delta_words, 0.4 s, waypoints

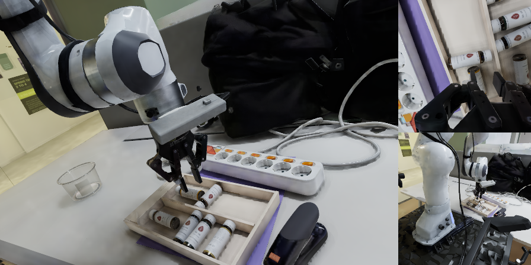R -108 283 449, 0 100 0, -84 0 -55, 33. Camera 351, -11 37 92, 95 30 0

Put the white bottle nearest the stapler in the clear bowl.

R right 21 up 13 near 45 cw 28 close 1
